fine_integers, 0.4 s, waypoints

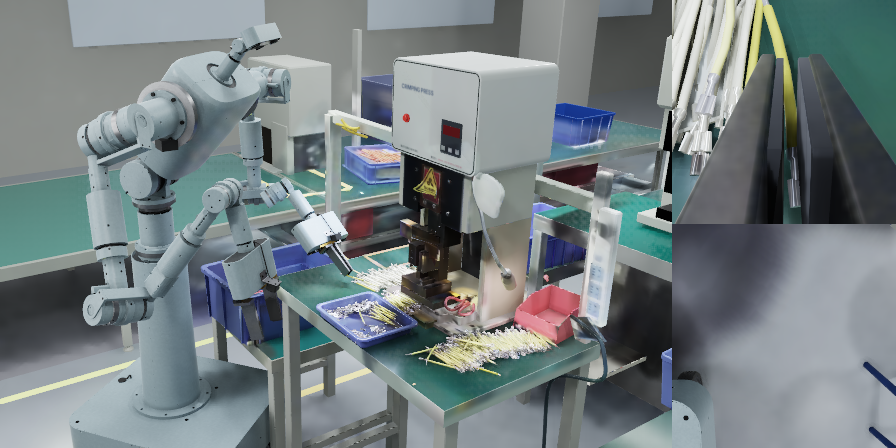R 378 -422 113, 24 -2 -97, 0 -100 2, 88. L 392 69 43, 70 -29 -65, -39 -92 -1, 3. Camera 1000 -1674 853, -32 88 -34, 94 34 0
37811,-42219,11291,31023,99,3777,8800,39235,6882,4270,26675,-5466,12262,335

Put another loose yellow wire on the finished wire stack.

37741,-42488,11287,31019,98,3767,8688,46141,3601,7834,25859,-6748,12134,0
